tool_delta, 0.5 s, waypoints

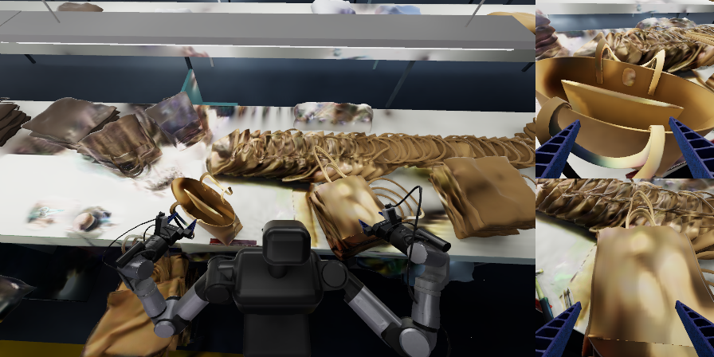R 451 931 371, -29 57 77, 94 0 35, 103. L -387 945 379, 36 35 86, 93 -10 -35, 103. Camera 1292, -1 85 53, 100 1 0

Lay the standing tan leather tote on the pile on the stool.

L545514545511468470500
